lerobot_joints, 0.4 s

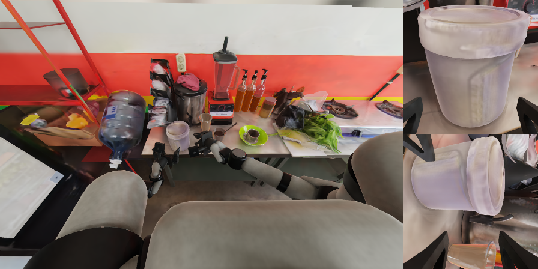R joints -10 32 -51 -112 -59 12 -16, 511 81 149, 66 65 -37, 38 13 91, 49. L joints 26 37 -3 -109 23 -14 -11, 512 220 80, 94 -31 -10, -32 -95 0, 89. Torso joints 691. Base. Camera 66 60 636, 70 -1 -71, -1 -100 1
{"right_j1.pos": -10.3, "right_j2.pos": 32.1, "right_j3.pos": -51.0, "right_j4.pos": -112.5, "right_j5.pos": -58.6, "right_j6.pos": 11.7, "right_j7.pos": -16.1, "right_grip.pos": 55, "left_j1.pos": 25.7, "left_j2.pos": 37.0, "left_j3.pos": -2.5, "left_j4.pos": -109.0, "left_j5.pos": 22.6, "left_j6.pos": -13.6, "left_j7.pos": -10.6, "left_grip.pos": 99, "t1.pos": 691.3, "forward.pos": 0.0, "left.pos": 0.0, "turn_left.pos": 0.0}

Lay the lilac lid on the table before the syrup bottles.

{"right_j1.pos": -11.9, "right_j2.pos": 26.9, "right_j3.pos": -52.7, "right_j4.pos": -106.0, "right_j5.pos": -64.2, "right_j6.pos": 10.4, "right_j7.pos": -14.6, "right_grip.pos": 53, "left_j1.pos": 25.7, "left_j2.pos": 37.0, "left_j3.pos": -2.5, "left_j4.pos": -109.0, "left_j5.pos": 22.6, "left_j6.pos": -13.6, "left_j7.pos": -10.6, "left_grip.pos": 99, "t1.pos": 691.3, "forward.pos": 0.0, "left.pos": 0.0, "turn_left.pos": 0.0}
